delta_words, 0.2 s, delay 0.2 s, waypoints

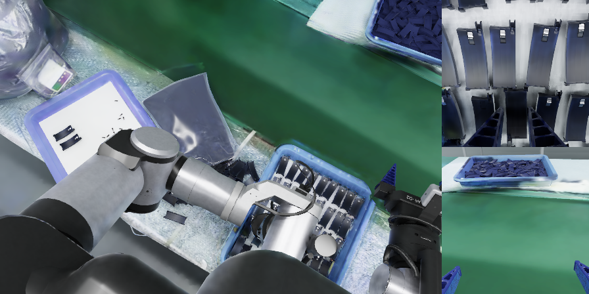R 440 784 214, 37 27 89, 92 -1 -38, 103. L 126 886 90, 6 99 10, 85 0 -52, 25. Camera 898, 0 94 34, 100 0 0

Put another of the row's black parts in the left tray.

L right 10 up 27 near 12 tipaway 0 close 1
